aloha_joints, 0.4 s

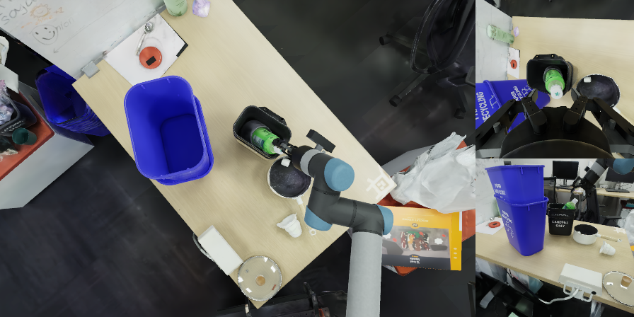R joints -204 -64 83 -126 -63 22, 756 -62 287, 42 31 -85, -54 -67 -51, 75. Camera 640 111 1457, 10 -2 -100, -19 -98 0
[-3.553, -1.112, 1.451, -2.206, -1.104, 0.377, 0.88]

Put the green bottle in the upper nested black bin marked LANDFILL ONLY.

[-3.574, -1.160, 1.444, -2.141, -1.098, 0.354, 1.00]
